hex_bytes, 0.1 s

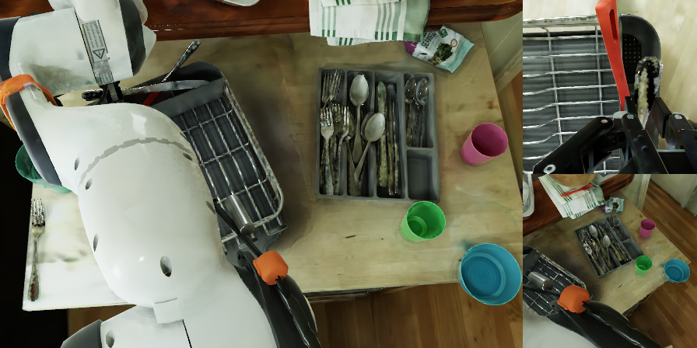R -270 792 410, -15 99 -4, -37 -2 93, 19. Camera 1022, 0 95 30, 100 0 0

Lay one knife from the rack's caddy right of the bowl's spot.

8787F9794800800800FE8
